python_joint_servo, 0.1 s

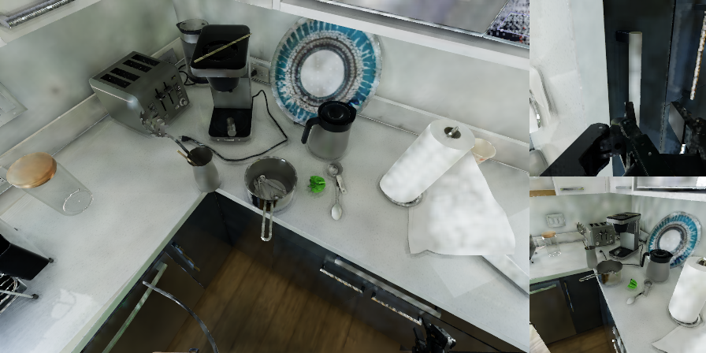R joints 20 -62 -116 -149 -47 180 -132, 227 -470 -30, 76 -23 -61, -54 30 -79, 38. Camera 175 -42 763, 56 3 -83, 4 -100 0
arm.servo_j([0.342, -1.085, -2.028, -2.592, -0.814, 3.150, -2.303])
arm.gripper.move(0.038)

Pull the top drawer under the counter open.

arm.servo_j([0.495, -1.263, -2.110, -2.441, -0.838, 3.166, -2.392])
arm.gripper.move(0.037)
